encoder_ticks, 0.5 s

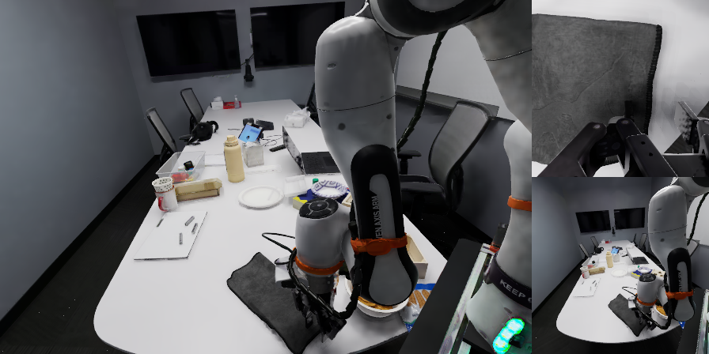R joints 33 32 -4 -155 -15 188 -42, 299 193 28, 0 0 -100, -100 8 0, 44. Camera 65 522 624, 68 -60 -43, -69 -72 -8
2429,2417,2004,285,1881,4191,1569,44

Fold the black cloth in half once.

2430,2448,2001,302,1881,4205,1569,4
